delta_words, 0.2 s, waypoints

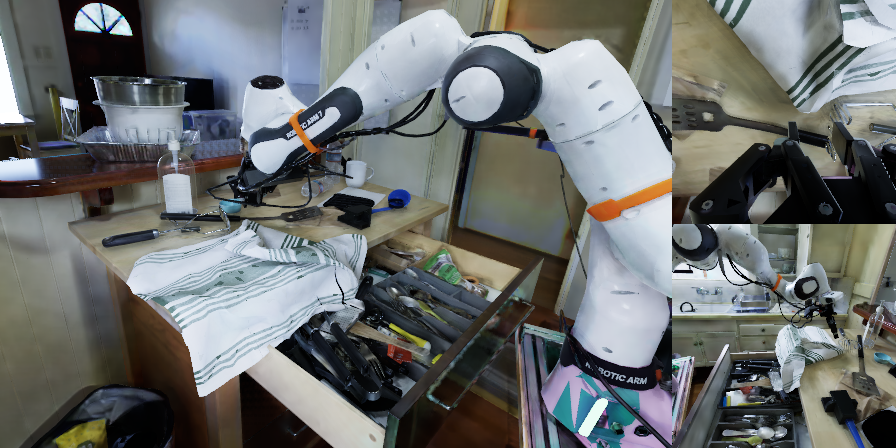R -203 331 955, -19 89 42, -86 5 -51, 37. Camera 442, 2 37 93, 100 -6 0

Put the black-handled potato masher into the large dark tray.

R left 48 down 12 away 5 tipaway 1 cw 2 tipright 1 open 1
